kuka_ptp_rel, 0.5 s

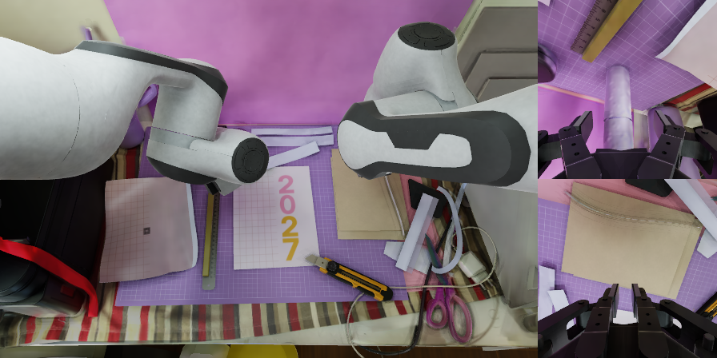R joints -4 13 17 -129 -6 141 46, 529 -188 127, 0 0 -100, -96 -26 0, 16. L joints -7 27 -14 -122 89 135 2, 607 188 80, 55 48 -69, -65 76 2, 66. Camera 154 2 757, 47 0 -88, 2 -100 1

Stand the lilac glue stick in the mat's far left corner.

R: PTP_REL {A1 0.02, A2 0.13, A3 -0.02, A4 0.22, A5 -0.05, A6 0.01, A7 0.03}
L: PTP_REL {A1 0.25, A2 2.08, A3 0.65, A4 1.65, A5 1.33, A6 0.33, A7 -0.72}
L: GRIP(66.0)
